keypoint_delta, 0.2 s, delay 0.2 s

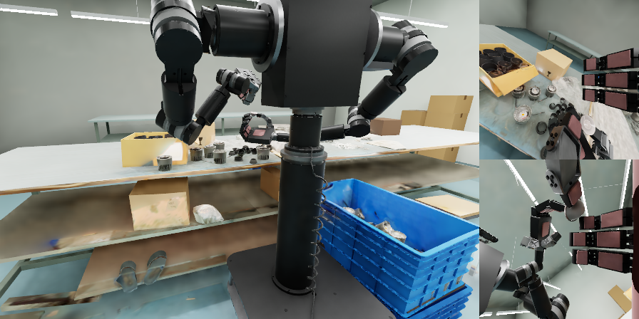R 74 117 1349, -27 -67 70, -94 3 -34, 27, tips -22 92 161, -25 131 159, -40 137 123, -36 158 99. L 24 35 1314, 51 80 30, 23 21 -95, 57, tips -22 -98 158, -25 -158 171, -30 -178 145, -29 -196 117. Camera 389, 0 28 96, 100 0 0

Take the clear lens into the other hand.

R478489495494522514503517515t500500499i500499499m500500500r500500500 L546506515503498502505501494t500500500i500500500m500500500r500499500
